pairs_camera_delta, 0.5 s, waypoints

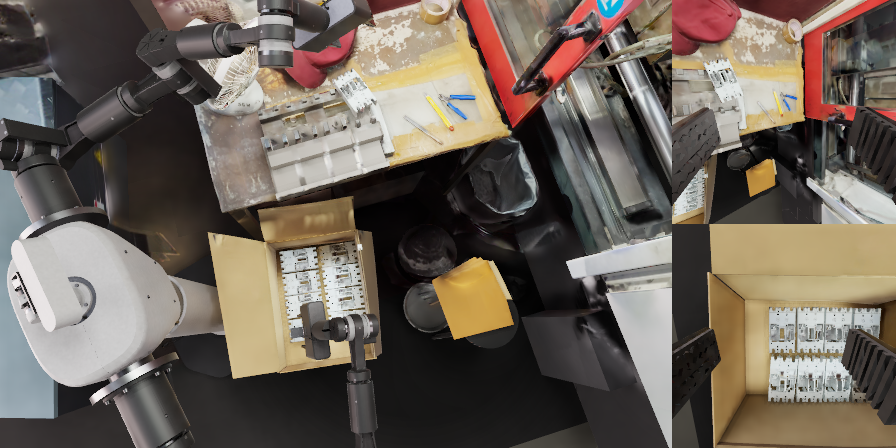R -91 303 1298, -34 22 91, -15 -97 18, 79. L 36 -407 961, 47 -22 86, 80 -30 -52, 80. Camera 1342, 0 -20 -98

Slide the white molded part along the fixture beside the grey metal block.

R: position x=+0 y=+0 z=+0 grip=+1 | L: position x=+39 y=+29 z=+147 rotation rx=-6.5 ry=-3.3 rz=+3.4
